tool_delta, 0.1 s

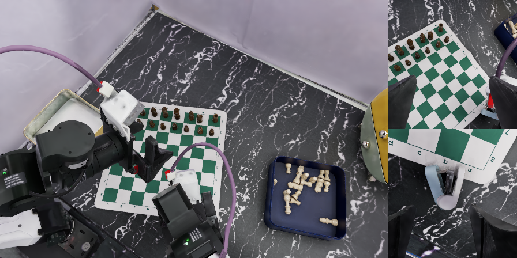R -14 702 48, -7 94 34, 97 -1 22, 69. L -89 526 208, 69 40 61, 71 -18 -69, 93. Camera 768, -1 92 40, 100 1 0

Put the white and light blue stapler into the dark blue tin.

R490499529499500502501 L500500500
